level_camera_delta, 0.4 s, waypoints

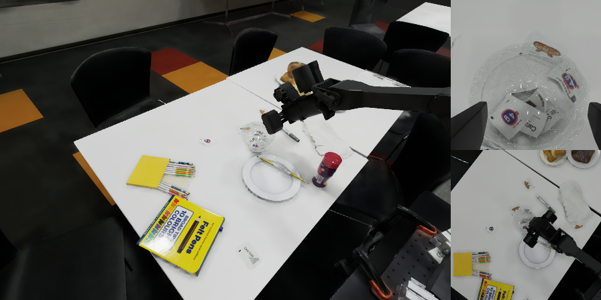R 183 448 595, -43 73 53, 77 0 63, 60. Camera 592, 5 71 70, 100 -7 0

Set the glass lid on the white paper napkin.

R481522518500500500475
